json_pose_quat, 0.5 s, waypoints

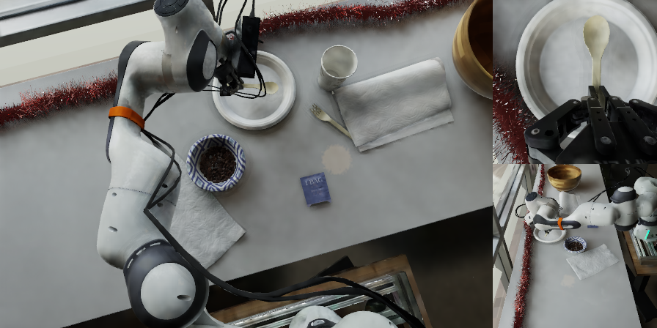R 654 6 47, -13 -29 -95, -93 37 2, 10. Camera 293 87 928, 17 -4 -98, -28 -96 -1
{"arm": {"position": [0.654, 0.006, 0.047], "rotation": [0.139, 0.557, -0.814, 0.082], "gripper": 0.010}}

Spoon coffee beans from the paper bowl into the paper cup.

{"arm": {"position": [0.656, -0.006, 0.050], "rotation": [0.140, 0.539, -0.826, 0.089], "gripper": 0.000}}
